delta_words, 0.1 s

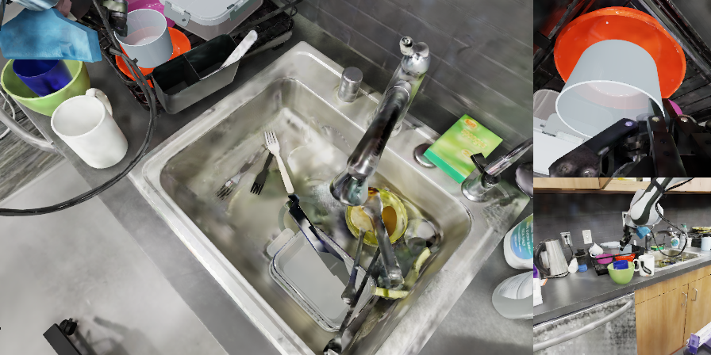R -258 412 501, 18 86 47, -98 11 17, 6. Camera 560, 0 89 45, 100 0 0

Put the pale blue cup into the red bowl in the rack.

R down 17 away 1 tipaway 0 close 6
